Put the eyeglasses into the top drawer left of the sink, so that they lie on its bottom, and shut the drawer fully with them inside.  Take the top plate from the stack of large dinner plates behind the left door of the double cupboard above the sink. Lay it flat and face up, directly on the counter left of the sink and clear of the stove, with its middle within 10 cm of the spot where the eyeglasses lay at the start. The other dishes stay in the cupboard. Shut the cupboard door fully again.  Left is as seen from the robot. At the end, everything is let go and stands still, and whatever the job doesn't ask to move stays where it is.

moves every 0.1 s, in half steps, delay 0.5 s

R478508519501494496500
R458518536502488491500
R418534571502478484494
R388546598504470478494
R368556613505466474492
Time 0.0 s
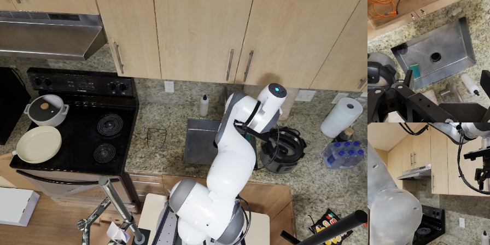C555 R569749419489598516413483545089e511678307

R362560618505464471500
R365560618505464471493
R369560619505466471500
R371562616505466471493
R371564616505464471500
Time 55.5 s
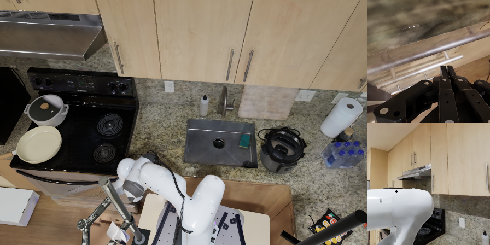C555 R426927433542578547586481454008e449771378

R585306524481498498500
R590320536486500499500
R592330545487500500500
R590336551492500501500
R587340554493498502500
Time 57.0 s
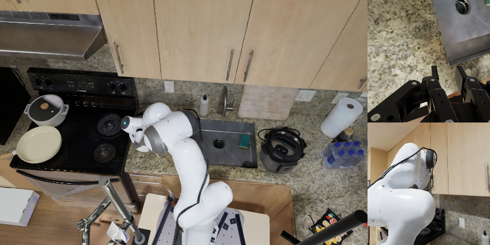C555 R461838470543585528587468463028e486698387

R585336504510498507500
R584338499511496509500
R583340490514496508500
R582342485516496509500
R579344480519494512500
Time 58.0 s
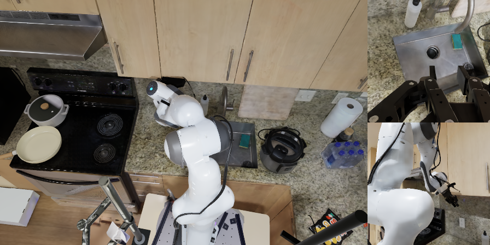C555 R501779489544580542587474459034e508677360

R574350466526492512500e525500385
R573352467526492512500
R570352471526492512500
R569352472526492512500
R565358477524492511500
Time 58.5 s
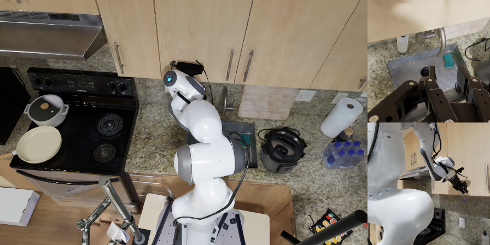C555 R521749489542574553588481456034e517673341

R563362483526492509500
R542392492521492509500
R522420497517492508500
R499456502510492507500
R482478507505494506500
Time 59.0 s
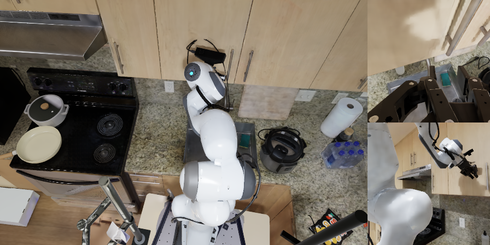C555 R541720484539566564589491455034e521673326

R476490509505494506500
R473492509504494508500
R473492509504494508500
R473494509504494505500
R477494507504494505500
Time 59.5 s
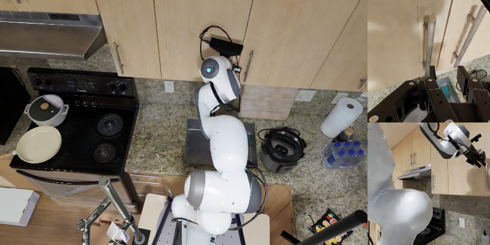C555 R552703481538560570589496455034e524674319

R484496505
R490498503
hold
hold
hold
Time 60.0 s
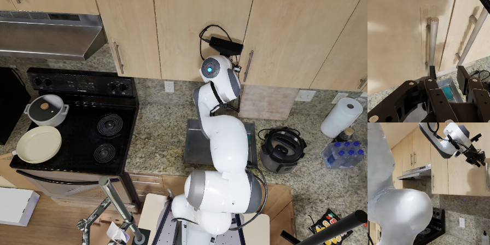C555 R551702482536560572590498456034e524674319

hold
R506508509
R509516517
R516530538
R523544553
R526550565
R529550570
R526542565
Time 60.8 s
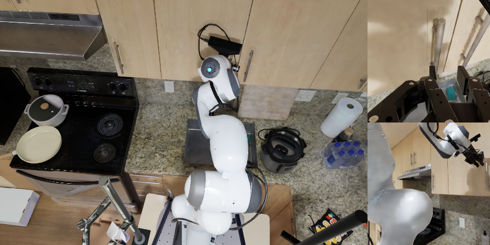C555 R549702483534560573591500458033e524674319

R523536558
R520528550
R519524545
R518520539
R518520536
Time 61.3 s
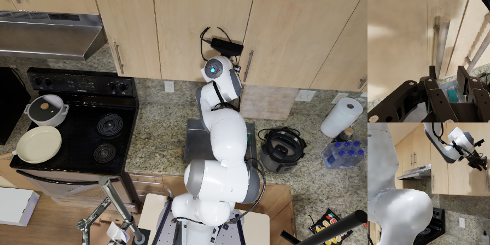C555 R553710491533560573591500458033e524673327

R514516531
R511512526
R507506518
R504502511
R504500508
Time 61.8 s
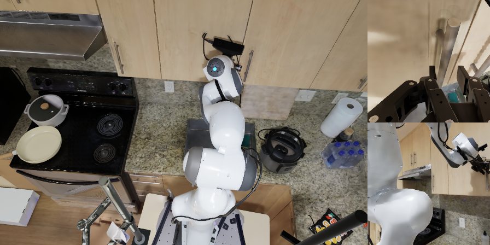C555 R556716498533560573591500458033e523673336

R504500505
R504502505
R504502505
R501502506
R500502503
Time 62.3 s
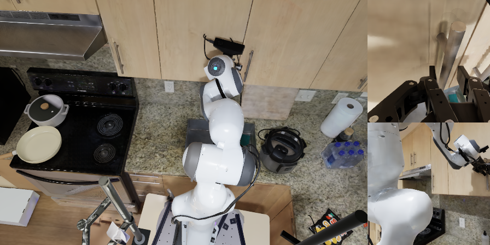C555 R557717501534560573591500458033e522673339

hold
hold
hold
R500500500498500499467
R500500500498500499467
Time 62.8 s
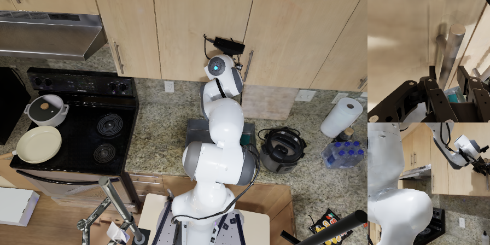C555 R557717501534560573591500458033e522673340

R500500500498500499470
R501500498498500499480
R505500496498502499488
R505500496498502499488
R505500496498502499488
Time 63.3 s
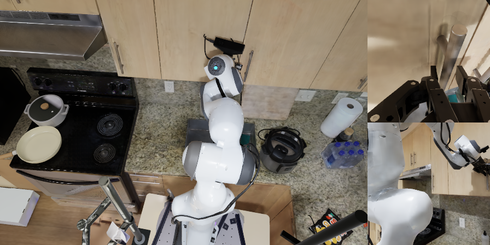C555 R557717502534560573591500458026e522673340

R504500498
R505500496
R504500498
R505500496
R503500492
R501498486
R496498469
R491496453500504500490
R481496425
R474496402502506501490
R459496376502508501490
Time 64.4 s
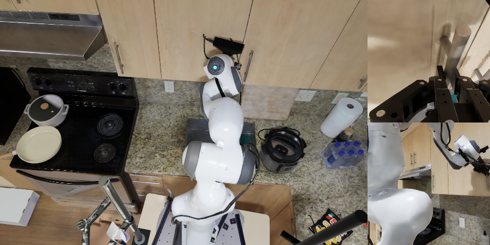C555 R557717502534560572591499458013e522673340

R445496357503510502490
R432494345503510502490
R422494342504510501490
R411494344506508502490
R401494349507508500490
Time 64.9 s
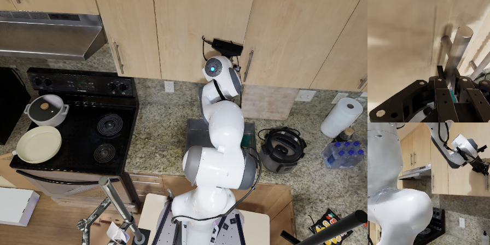C555 R555717496536561570590498456013e522673334

R390494358508508499490
R384494366508508499490
R376494375510508500490
R372494384509508502490
R365494397509508502490
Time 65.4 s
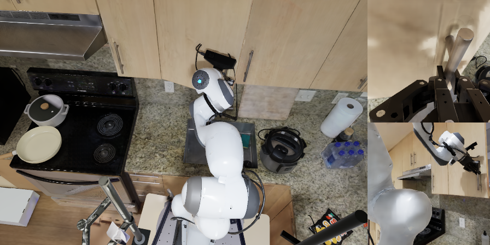C555 R546717473541563565586497449013e522676313

R360494406508508503490
R358496419508508503490
R359496428506508502490
R361496442506508502490
R366496451505508504490
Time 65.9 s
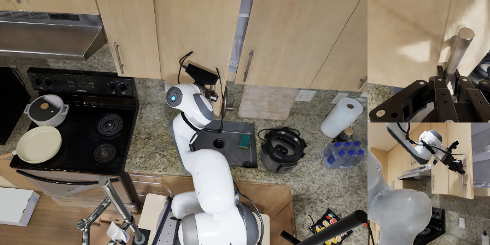C555 R527717451547563562581496442013e519684293

R377496464503510502490
R387496474503510502490
R396496481502512504490
R401498488502510504490
R409498491500510503490
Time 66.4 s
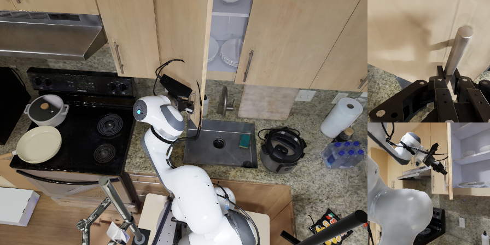C555 R502717436551562560578497437013e518688287

R414498494500510503490
R431498495500508503490
R446498499502508504490
R466498499502506504518
R479498501503504502518
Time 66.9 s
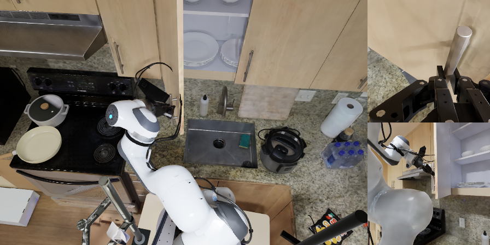C555 R483717431553561558575498434013e513685291

R487498500503504502518
R492500501503504502509
R493504502
R493506502
R493506502
